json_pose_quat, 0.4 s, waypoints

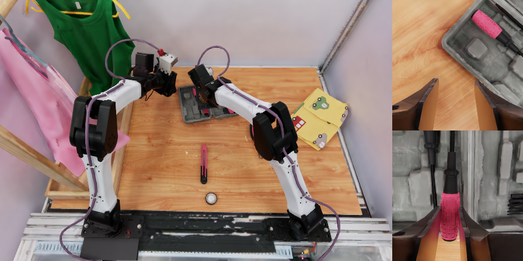R 473 -1 57, 57 9 -82, 17 -99 2, 21. L 536 144 103, 64 -49 -59, -60 -80 2, 41. Camera -118 11 854, 51 3 -86, 2 -100 -2
{"right": {"position": [0.473, -0.001, 0.057], "rotation": [0.018, -0.950, -0.083, -0.301], "gripper": 0.021}, "left": {"position": [0.536, 0.144, 0.103], "rotation": [0.150, 0.847, -0.280, 0.425], "gripper": 0.041}}

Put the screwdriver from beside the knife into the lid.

{"right": {"position": [0.481, -0.001, 0.060], "rotation": [0.024, -0.944, -0.077, -0.321], "gripper": 0.000}, "left": {"rotation": [0.150, 0.847, -0.280, 0.426]}}
